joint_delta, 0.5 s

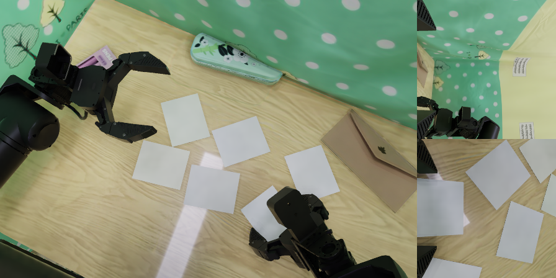R joints 21 -52 8 -152 -17 77 30, 262 -187 10, 21 35 -92, 85 -52 0, 102. L joints 7 26 -5 -102 34 -6 -70, 362 72 192, 20 -96 17, -98 -20 0, 108. Camera 184 -72 765, 23 9 -97, 38 -93 0

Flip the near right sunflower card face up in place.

R489507528523507481491488
